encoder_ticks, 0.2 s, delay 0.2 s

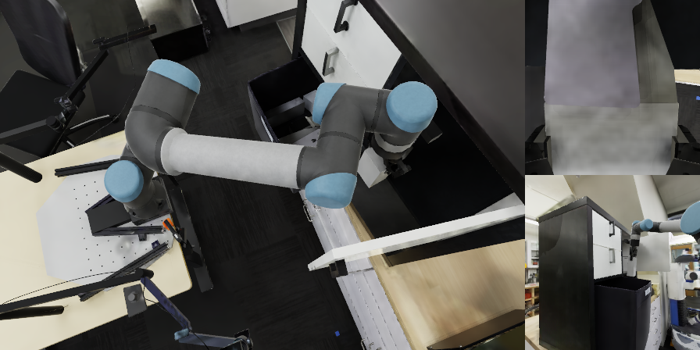R joints -217 -63 46 -80 -83 -43, 653 -288 477, 17 2 -98, 11 -99 0, 58. Camera 275 -468 1231, 12 31 -94, 93 -38 -1
-423,1327,2569,1141,1104,1557,58

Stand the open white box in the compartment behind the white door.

-462,1234,2766,911,1238,1548,18
